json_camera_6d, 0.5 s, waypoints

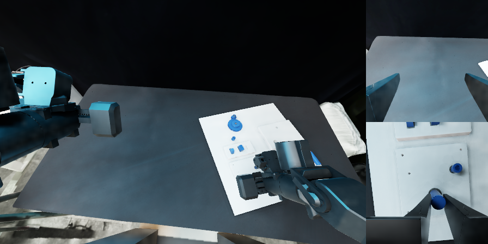R 245 189 464, -4 26 96, 99 -13 8, 13. L -206 -29 328, 6 -30 95, 100 5 -4, 85. Camera 541, 0 -55 -84
{"right": {"position": [0.245, 0.189, 0.464], "rotation": [-0.147, -0.956, 0.255, 0.988, -0.131, 0.079], "gripper": 0.013}, "left": {"position": [-0.206, -0.029, 0.328], "rotation": [0.037, -0.953, -0.302, 0.998, 0.053, -0.045], "gripper": 0.085}}

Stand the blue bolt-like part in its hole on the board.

{"right": {"position": [0.245, 0.189, 0.465], "rotation": [-0.148, -0.955, 0.256, 0.988, -0.132, 0.079], "gripper": 0.044}, "left": {"position": [-0.206, -0.028, 0.328], "rotation": [0.036, -0.953, -0.301, 0.998, 0.052, -0.044], "gripper": 0.086}}
